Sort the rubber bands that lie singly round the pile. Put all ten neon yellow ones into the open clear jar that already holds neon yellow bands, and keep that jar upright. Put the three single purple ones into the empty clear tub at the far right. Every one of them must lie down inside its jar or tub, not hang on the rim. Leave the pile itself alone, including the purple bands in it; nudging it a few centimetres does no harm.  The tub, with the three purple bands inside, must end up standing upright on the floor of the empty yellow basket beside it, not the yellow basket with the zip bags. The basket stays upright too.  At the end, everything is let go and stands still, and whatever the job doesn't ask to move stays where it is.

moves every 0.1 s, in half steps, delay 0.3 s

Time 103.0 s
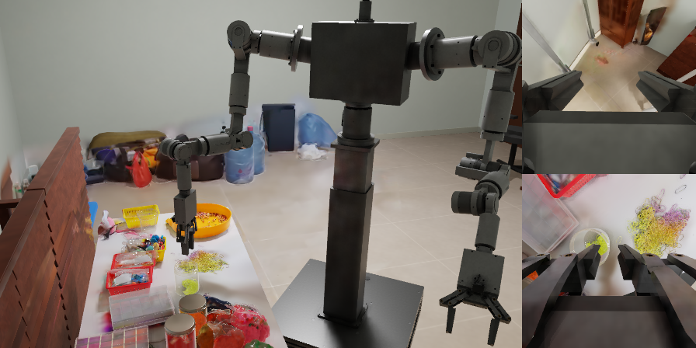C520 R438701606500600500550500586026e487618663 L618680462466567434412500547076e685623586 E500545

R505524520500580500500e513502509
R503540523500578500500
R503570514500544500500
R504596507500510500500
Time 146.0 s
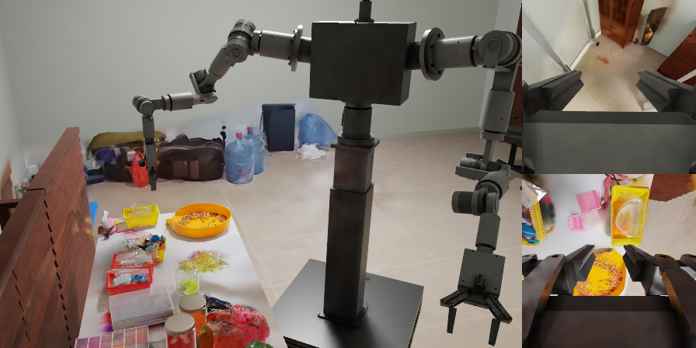C520 R385684712496599512467487594041e445592750 L618680462466567434412500547076e685623586 E500545

hold
hold
hold
hold
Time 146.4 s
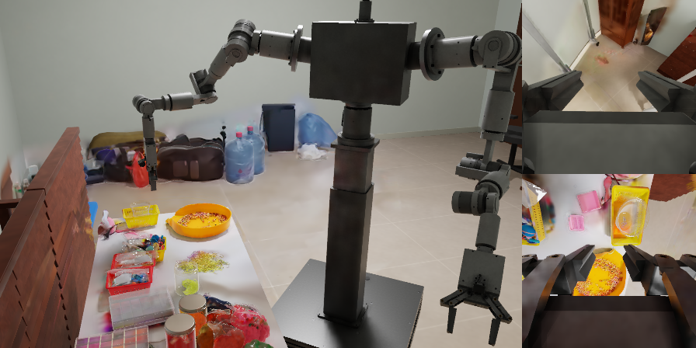C520 R385684712496599512467487594041e445592750 L618680462466567434412500547076e685623586 E500545

hold
hold
hold
hold
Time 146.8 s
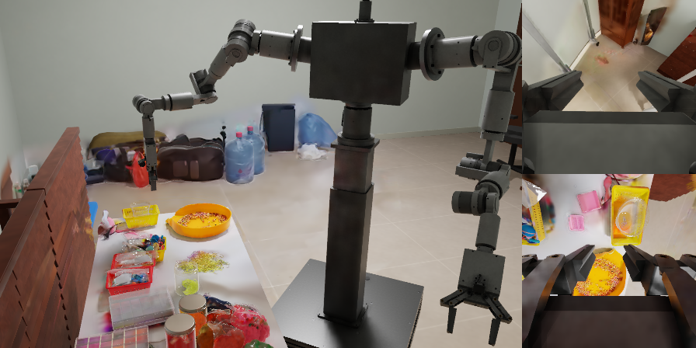C520 R385684712496599512467487594041e445592750 L618680462466567434412500547076e685623586 E500545

done
